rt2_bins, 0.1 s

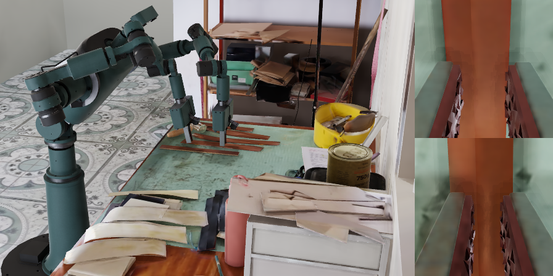R 326 29 47, 21 0 -98, 0 -100 0, 8. L 453 31 49, 1 0 -100, 0 -100 0, 14. Camera 905 -1932 891, -23 89 -38, 97 25 0

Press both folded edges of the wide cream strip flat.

0 128 128 128 128 128 128 231 128 128 128 128 128 128 216
